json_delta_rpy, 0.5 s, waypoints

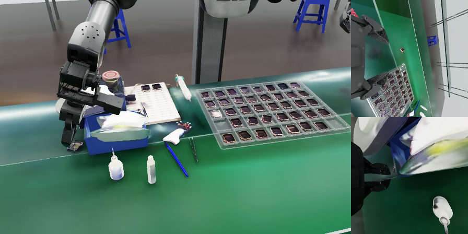R 429 -663 53, -9 -32 -94, 97 -24 -1, 11. L 267 459 247, 76 -28 -59, -36 -93 -2, 92. Camera 1150 -482 650, -78 18 -60, 22 98 0

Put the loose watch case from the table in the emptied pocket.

{"right": {"position": {"x": -17.8, "y": 2.7, "z": -38.3}, "rotation": {"roll": 0.0, "pitch": 0.1, "yaw": 0.0}}}
